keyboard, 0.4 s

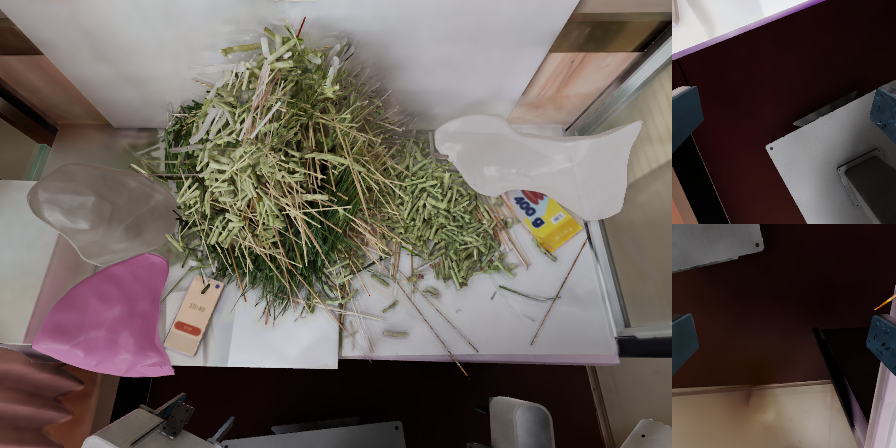R 229 687 -141, 1 100 0, 9 0 100, 94. L -266 701 -100, 11 96 27, 93 0 -37, 94. Base. Camera 776, -3 94 35, 100 3 0

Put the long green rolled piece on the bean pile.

B 19 4 0.4
